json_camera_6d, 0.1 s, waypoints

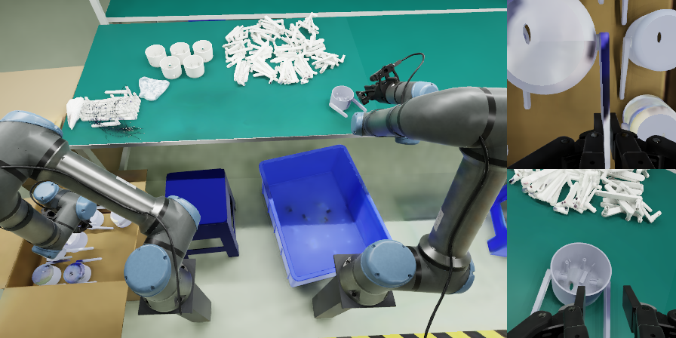R 428 -304 1200, -30 -27 92, 82 -56 10, 36. L -695 236 1298, 1 52 86, -6 -85 52, 7. Camera 1005, -1 -52 -86
{"right": {"position": [0.428, -0.304, 1.200], "rotation": [-0.487, -0.781, -0.390, 0.821, -0.562, 0.100], "gripper": 0.036}, "left": {"position": [-0.695, 0.236, 1.298], "rotation": [-0.998, 0.056, -0.018, -0.057, -0.854, 0.518], "gripper": 0.007}}

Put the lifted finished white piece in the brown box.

{"right": {"position": [0.470, -0.263, 1.214], "rotation": [-0.376, -0.891, -0.256, 0.882, -0.429, 0.196], "gripper": 0.036}, "left": {"position": [-0.696, 0.236, 1.298], "rotation": [-0.998, 0.065, -0.015, -0.064, -0.857, 0.511], "gripper": 0.000}}
